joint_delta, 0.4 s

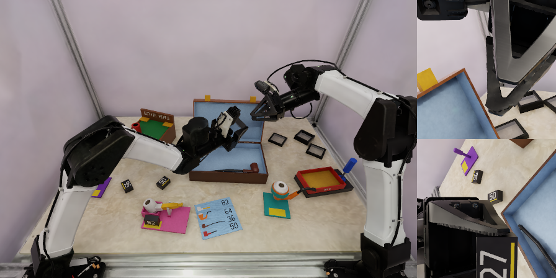R joints 14 123 119 -69 -62 -12, 402 -138 252, -8 90 -44, 57 -32 -76, 42. L joints -50 127 78 52 2 14, 393 -89 220, 60 -80 8, -76 -60 -25, 44. Camera -172 28 638, 76 -1 -65, -1 -100 1

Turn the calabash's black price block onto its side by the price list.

R486526517446479471501 L500500500500500500456
